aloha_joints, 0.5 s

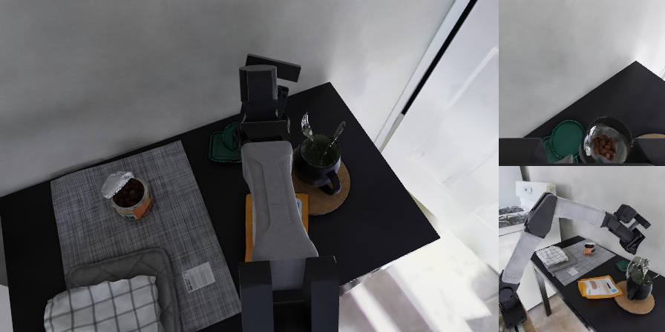R joints -18 124 105 -19 8 15, 557 -188 164, 71 -36 -61, -53 -84 -12, 28. Camera 152 -6 780, 44 -18 -88, -37 -93 0
[-0.306, 2.170, 1.837, -0.324, 0.132, 0.256, 0.38]

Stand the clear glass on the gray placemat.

[-0.308, 2.180, 1.845, -0.334, 0.125, 0.252, 0.37]
